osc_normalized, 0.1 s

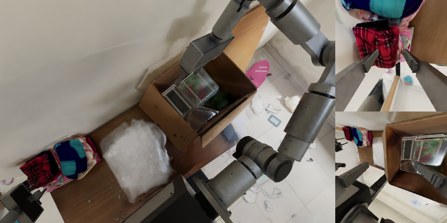R 341 -370 547, 0 42 -91, 2 -91 -42, 92. L 428 452 219, 36 -7 -93, -92 16 -37, 50. Camera 208 -180 1114, 14 -10 -98, -62 -79 0

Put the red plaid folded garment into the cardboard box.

[0.031, 0.184, -0.041, 0.000, 0.000, 0.000, -1.00, 0.032, -0.003, -0.031, 0.001, -0.015, 0.004, -0.08]
